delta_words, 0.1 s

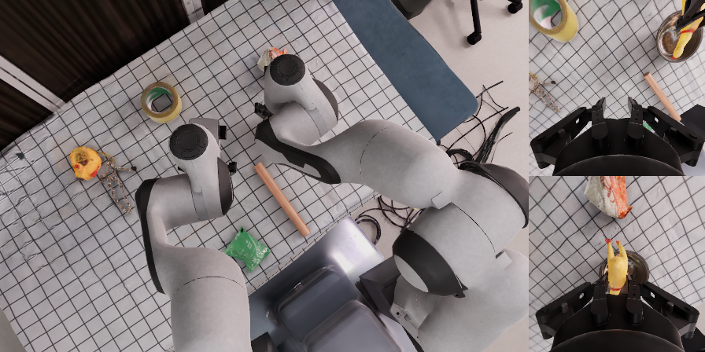R 37 1169 336, -1 100 0, 100 1 -3, 33. L -134 1116 183, 1 100 0, 100 -1 -6, 44. Camera 1268, 0 99 15, 100 0 0

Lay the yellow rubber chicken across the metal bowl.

R up 2 near 3 tipaway 0 close 33 L left 1 up 1 near 13 tipaway 0 close 1
